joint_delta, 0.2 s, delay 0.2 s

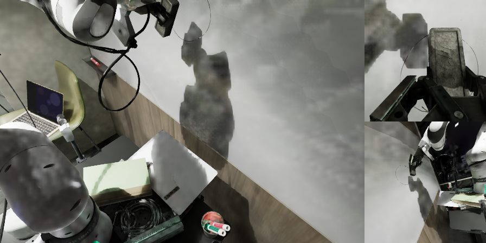R joints 3 -38 21 -154 31 174 14, 495 182 518, 81 24 -54, 4 89 45, 49. Camera 31 -362 757, 50 51 -70, 71 -70 0

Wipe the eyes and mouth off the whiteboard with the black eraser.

R515487482491500493485460
